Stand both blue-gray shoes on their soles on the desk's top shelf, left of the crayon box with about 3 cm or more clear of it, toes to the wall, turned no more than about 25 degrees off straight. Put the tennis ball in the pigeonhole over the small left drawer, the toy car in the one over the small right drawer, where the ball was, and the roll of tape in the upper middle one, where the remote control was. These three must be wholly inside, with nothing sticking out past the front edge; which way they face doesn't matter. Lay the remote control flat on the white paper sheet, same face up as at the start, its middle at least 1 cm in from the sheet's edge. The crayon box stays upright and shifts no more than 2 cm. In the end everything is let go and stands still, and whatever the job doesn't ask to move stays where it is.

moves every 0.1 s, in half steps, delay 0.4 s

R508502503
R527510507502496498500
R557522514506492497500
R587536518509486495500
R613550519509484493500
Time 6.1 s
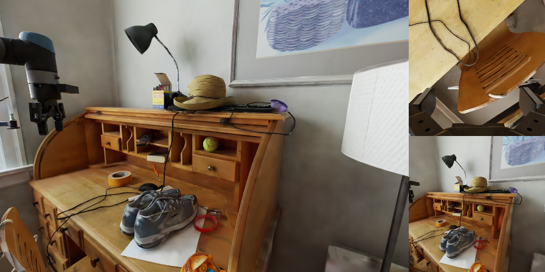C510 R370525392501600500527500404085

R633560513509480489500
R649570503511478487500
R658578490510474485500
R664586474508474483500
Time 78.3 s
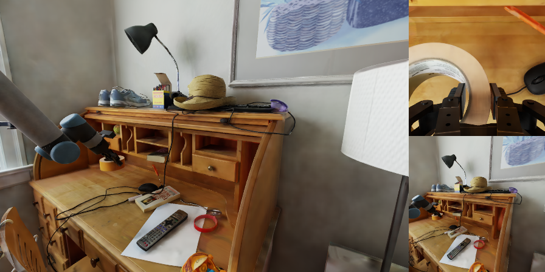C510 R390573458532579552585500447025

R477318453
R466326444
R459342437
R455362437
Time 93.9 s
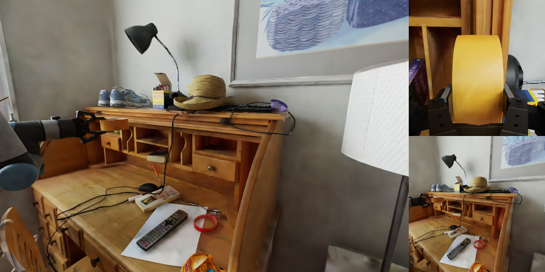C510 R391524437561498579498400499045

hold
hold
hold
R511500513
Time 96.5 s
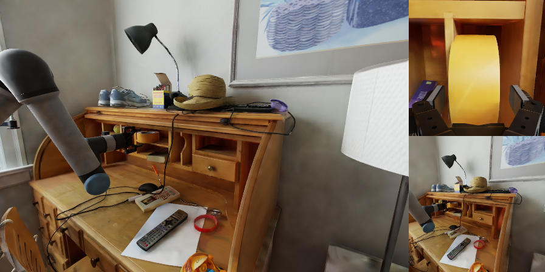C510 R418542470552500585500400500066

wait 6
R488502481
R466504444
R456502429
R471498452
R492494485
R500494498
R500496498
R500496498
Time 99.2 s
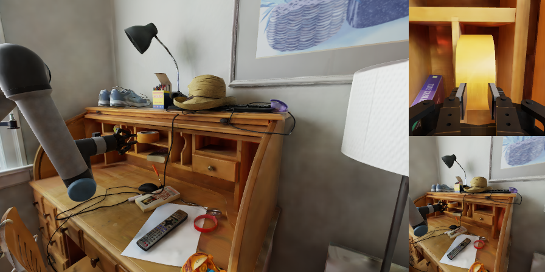C510 R413542461552500585500400500016

R512508519
R512508517
R512508517
R510508517
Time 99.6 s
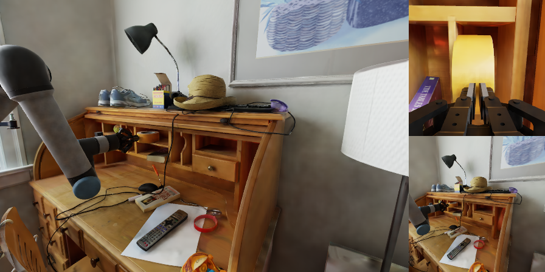C510 R414542464552499585499400499006

R508510517
R506508515
R507510513
R507508513
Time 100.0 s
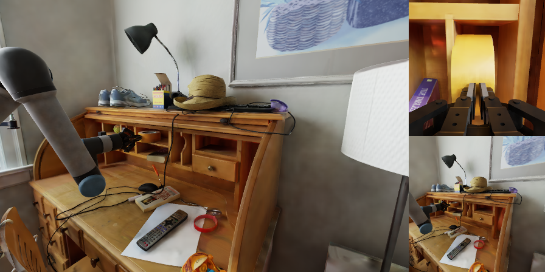C510 R416542467552499585499400499006

R507510513
R507508511
R505510509
R505508509
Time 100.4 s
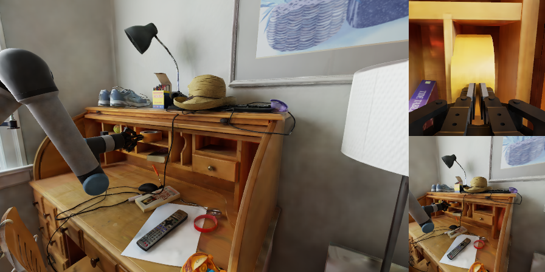C510 R417542469552499585499400499006

R503510508
R505508509
R503510506
R503508506
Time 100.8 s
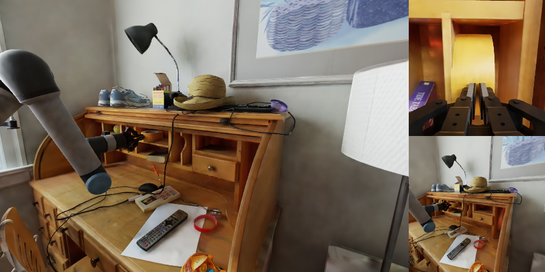C510 R418542471552499585499400499006

R503510506
R503510508
R503510508
R503508506
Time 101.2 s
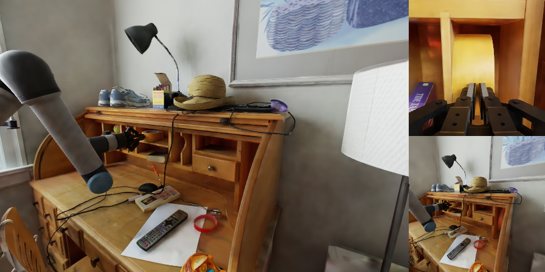C510 R419542472552499585499400499006

R505508507
R505508507
R505510509
R503510506
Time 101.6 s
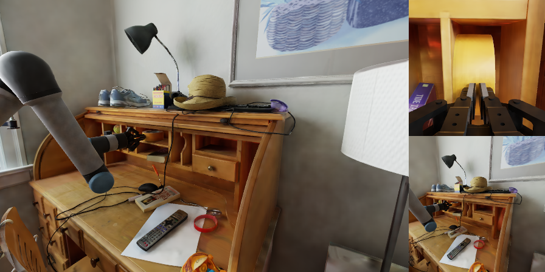C510 R419542473552499585499400499006

R501510506
R502508504
R502508502
R502508502
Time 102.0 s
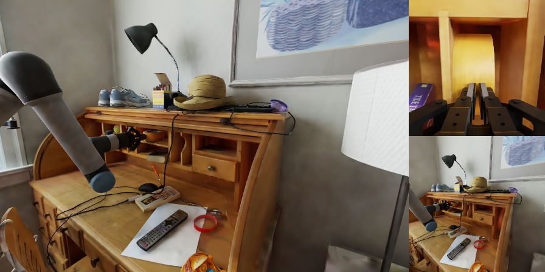C510 R420542473552499585499400499006

R500508502
R500506502
R500504500
hold
hold
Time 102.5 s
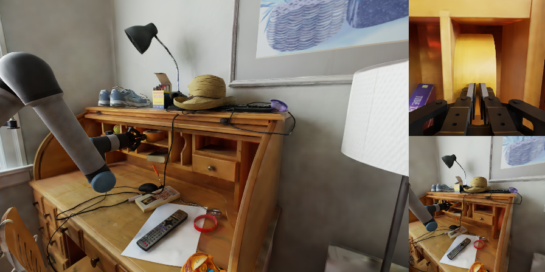C510 R420542474552499585499400500006

hold
R488498479
R461492431
R434484390
R435478398
R464482446
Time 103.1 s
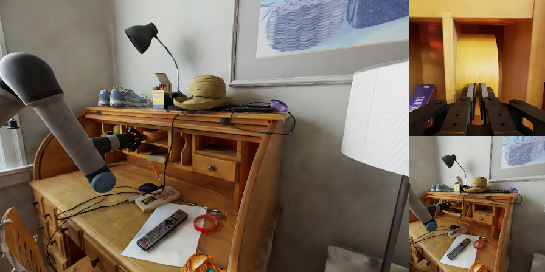C510 R420543474552500585500400500006

R490488485
R500492498
R498494498
R498496498
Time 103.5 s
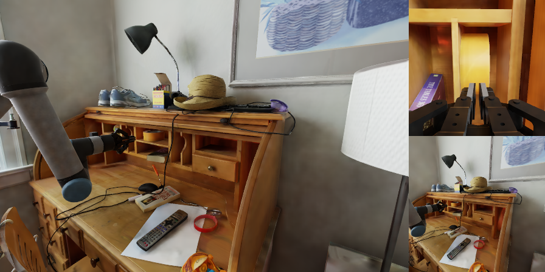C510 R410542458552500585500400500006

R498498500
hold
hold
R500498500500500500540
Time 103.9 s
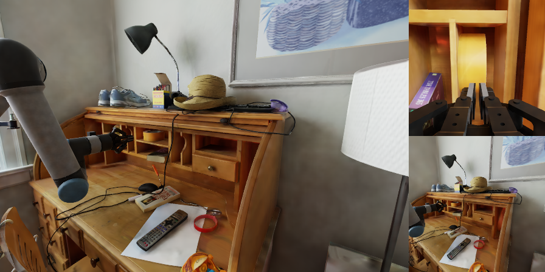C510 R410541457552500585500400500006

R500498500500500500540
R500498500500500500540
R500500500500500502540
R500500500500500502540
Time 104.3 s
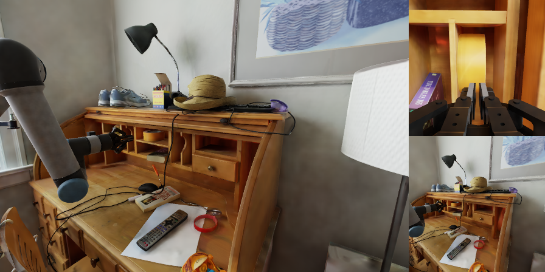C510 R410541457552500585500400500006

R500500500500500500538
R500500500500500500525
R500502500500500500512
hold
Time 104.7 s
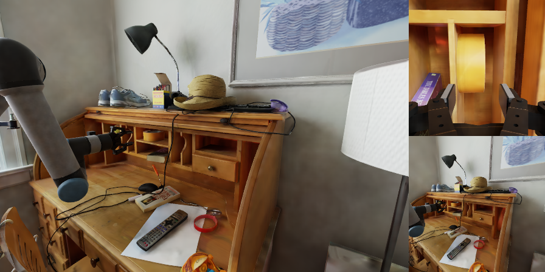C510 R410540457552500585500400500052

hold
hold
hold
hold
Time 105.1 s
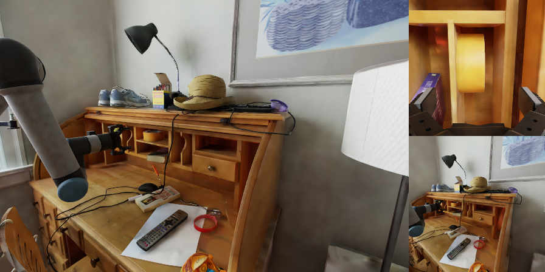C510 R410540457552500585500400500083

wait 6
R507498495498502500500
R524494481492506501500
R549490459485512504500
R568484435479516508500
R576484416475518509500
R574484400473520511500
R565490389472520513500
R553494385474520513500
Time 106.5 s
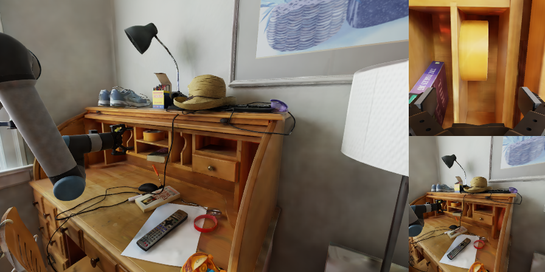C510 R415540453556506582502400506083

R539500390476516513500
R525504404480514514500
R512506425485510512500
R505502452491506507500
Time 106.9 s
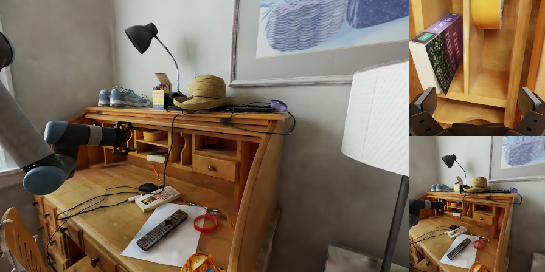C510 R429539434565525572512403522083

R500500478
R499498494
hold
hold
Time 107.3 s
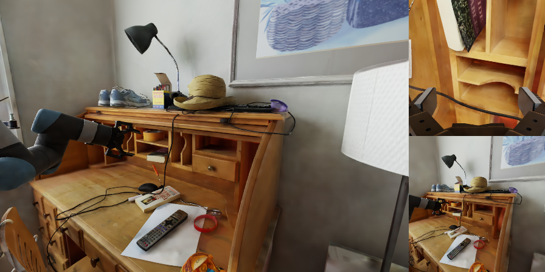C510 R433540418567539563522408532083

hold
R504500496498502500500
R521506492496504502500
R546516485489506505500
R573526476485508508500
R594536466481510510500
R612544454478512514500
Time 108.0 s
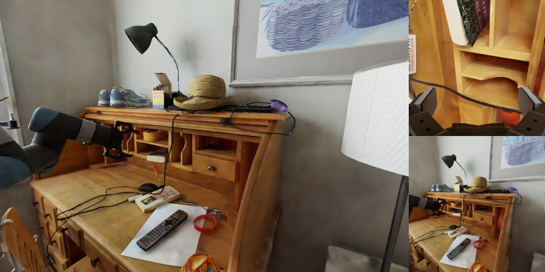C510 R434540416568540562523409534083

R623552443474512515500
R631556430470512519500
R632562418468512521500
R629564406465512524500
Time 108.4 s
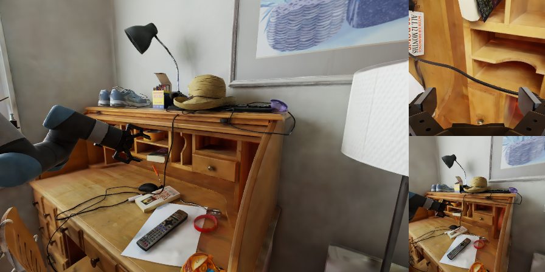C510 R447545412568549554530414541083

R624566395465510526500
R617564386464508530500
R606562377466506530500
R593558374468506533500
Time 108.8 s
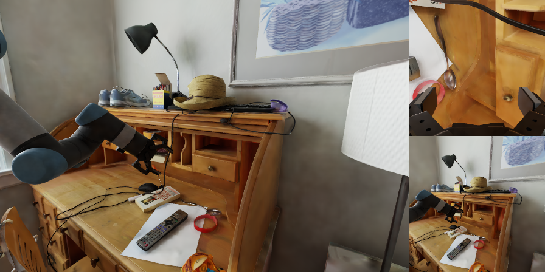C510 R470555399565566538543427553083

R579552370470504533500
R567546373472502535500
R552542375474498533500
R541536382476498534500
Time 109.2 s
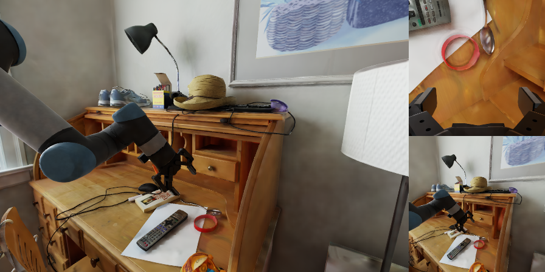C510 R491567378552583518558450565083

R530530391481496530500
R521524402485496528500
R514520415487496525500
R510514431490498521500
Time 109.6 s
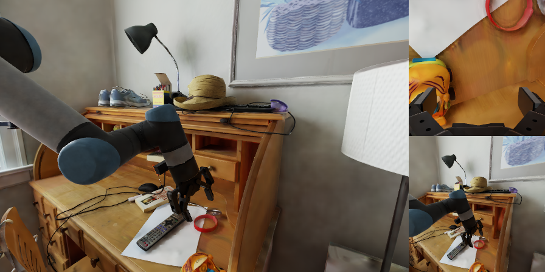C510 R502575355533595502566475571083

R506510448492498515500
R504506468495498509500
R502504486
R502504496
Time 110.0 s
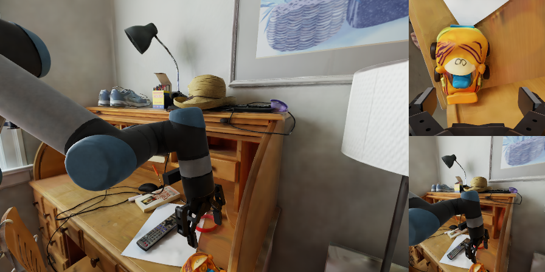C510 R506578338516599493567494574083

R502504498
R502504498
hold
hold
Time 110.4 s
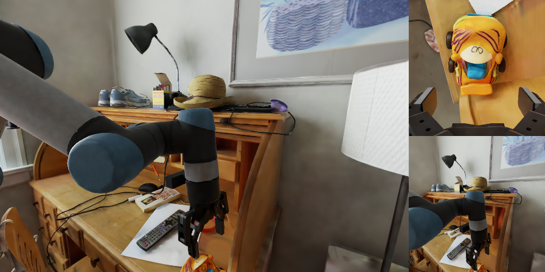C510 R506579332510599491566500575083

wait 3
R507542495
R516622486500504500500
R514654483
R505602489
R498530496
hold
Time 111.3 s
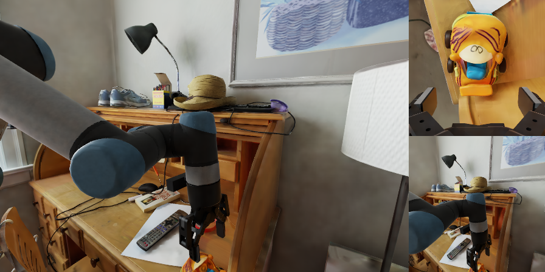C510 R507584332510599490567500575083

hold
hold
R498500500502500500460
R498500500502500500460
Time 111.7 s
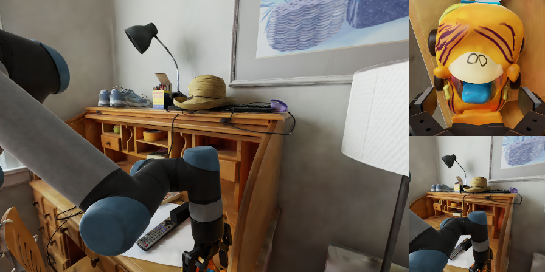C510 R509600330510599490568500574083

R498500500500500500460
R500498502500500500460
R500498502500500500460
R500500502500500500460
R500500500500500500460
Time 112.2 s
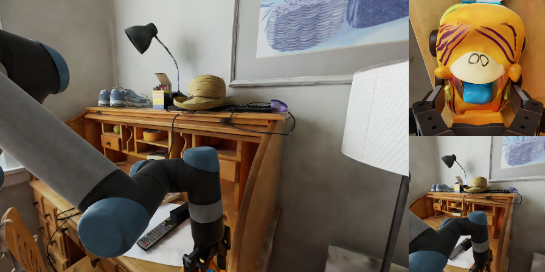C510 R508600330510599491568500574065

hold
R495478506
R485440510
R481424512
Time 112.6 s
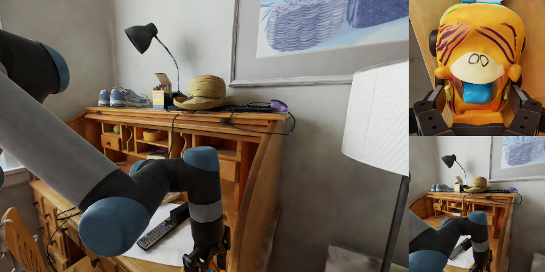C510 R508600330510599491568500574064

R487448509
R498480504
R500496500
hold
R502496500
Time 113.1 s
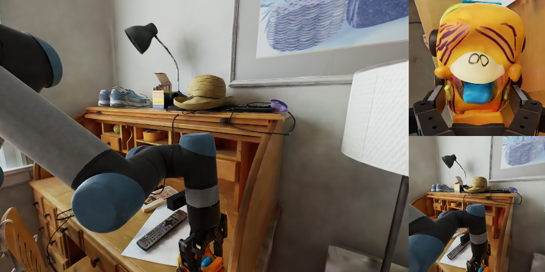C510 R506591331510599491568500574064

R502494500
R502496500
hold
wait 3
R500500500500508500490
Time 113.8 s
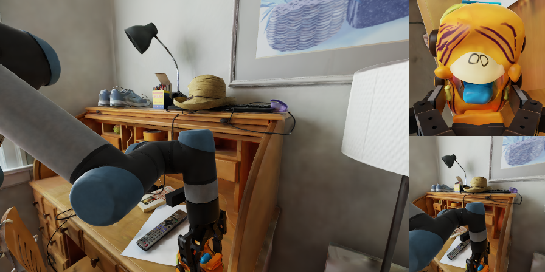C510 R506590331510599491568500574064

R496500502500516500490
R494502501502526500490
R490504501502532500490
R488504501504538502490
R486504502504544502490
R486506502504548502490
R484506502502552500490
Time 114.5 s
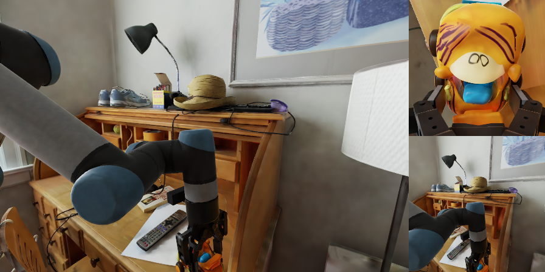C510 R505590332509599490576500566064

R482506502502556502490
R481506504502558502490
R482506502500558502490
R482506502500558502490
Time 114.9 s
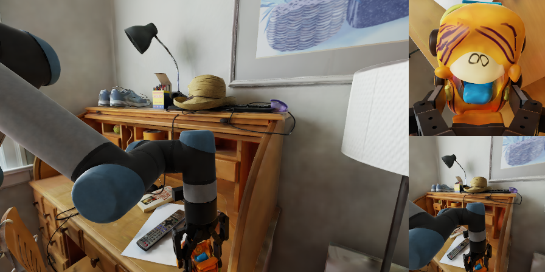C510 R503591332505599490591499542064

R480506502498556502490
R481506504500556502490
R484504502498552502490
R484504502498548502490
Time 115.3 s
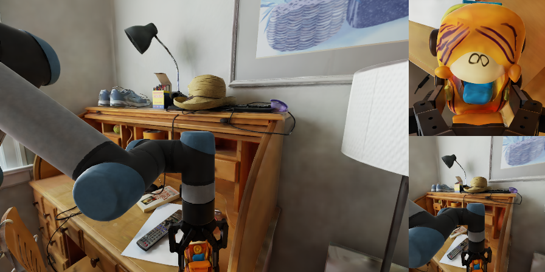C510 R500592332501599490600500506064

R486502500498542502490
R488502501498536502490
R490502501498530502490
R492502501498522500490
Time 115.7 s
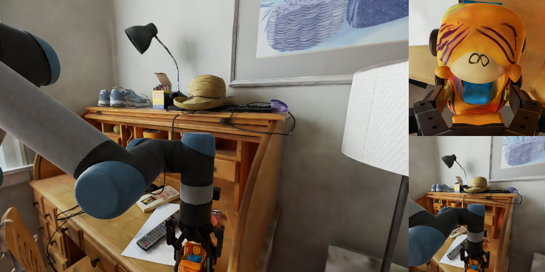C510 R497592333496599489596501472064

R496502502498514500490
R498500502500506500490
hold
hold
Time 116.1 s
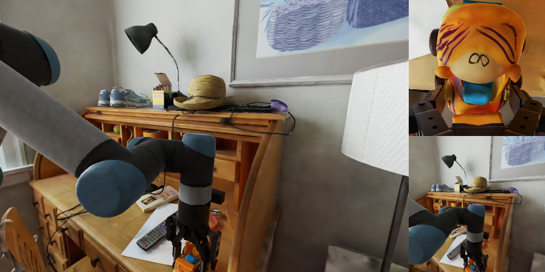C510 R495593333493599489587501451064

hold
hold
R500516500
R500540498502498498490
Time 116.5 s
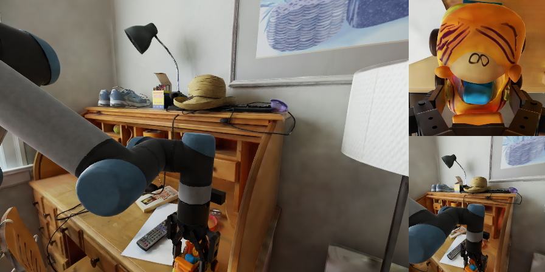C510 R494593333493599489585500448064

R498550498
R496536500
R496516500
R498510500
R498510500
R498506502
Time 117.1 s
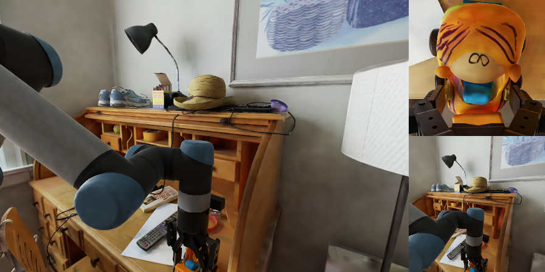C510 R495598333494599489586499448064

hold
hold
R500502500500500500519
R500502500500500500519
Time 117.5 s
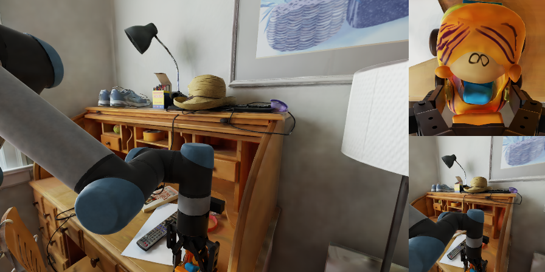C510 R494599333494599489586500448064

R500500500500500500519
R500500500500500500513
R500500500502500498500
R500500500506500497500
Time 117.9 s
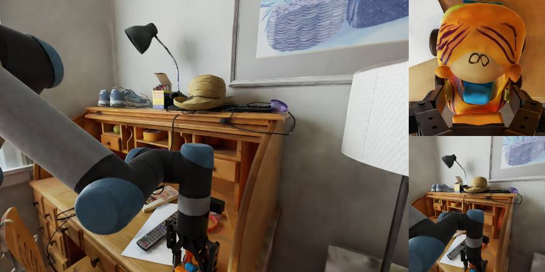C510 R494599333494599489586500448067

R500498502513500491500
R502494500517500488500
R504490500524500483500
R504488500528502481500
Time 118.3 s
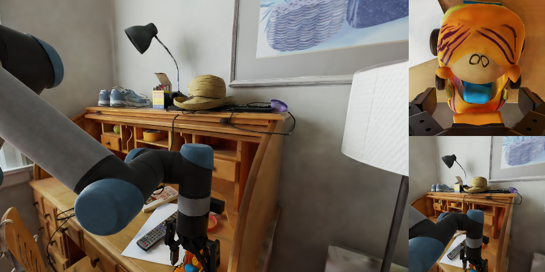C510 R494599333494599490586500448083

R504490502532502479500
R504490502532500479500
R506492501532500479500
R506492501532500479500
